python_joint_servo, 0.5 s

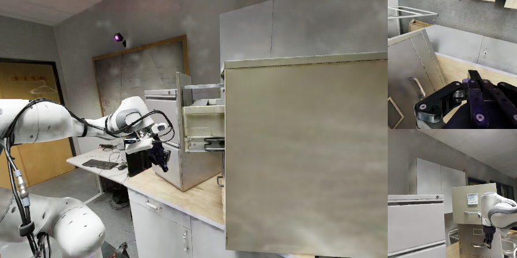R joints -5 -46 5 -148 -14 114 -6, 363 -57 333, 21 -27 -94, -12 95 -30, 3. Camera -176 -584 695, 81 54 -24, 55 -84 -5
arm.servo_j([-0.082, -0.810, 0.079, -2.583, -0.242, 1.985, -0.101])
arm.gripper.move(0.003)

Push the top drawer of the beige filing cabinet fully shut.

arm.servo_j([-0.189, -0.905, 0.284, -2.485, -0.540, 1.943, -0.024])
arm.gripper.move(0.000)
